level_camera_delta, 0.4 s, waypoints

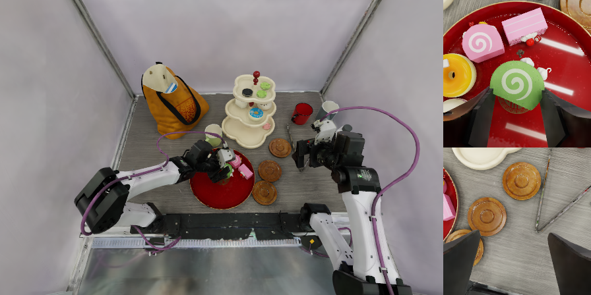R 297 633 335, -21 61 77, 97 0 26, 82. L -8 768 325, 75 62 24, 32 -2 -95, 54. Camera 854, -2 87 50, 100 2 0

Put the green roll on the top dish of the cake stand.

R500500500500500500501 L501493503502500499489
